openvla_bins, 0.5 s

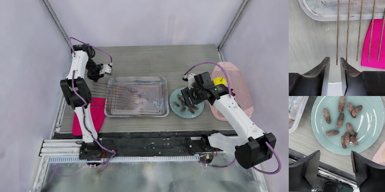R 257 26 882, -21 4 98, 88 -43 21, 61. L -299 -110 1007, 29 46 84, -5 88 -46, 18. Camera 941, -1 -47 -88

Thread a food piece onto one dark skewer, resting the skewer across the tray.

128 128 128 128 128 128 178 128 128 129 129 128 128 54
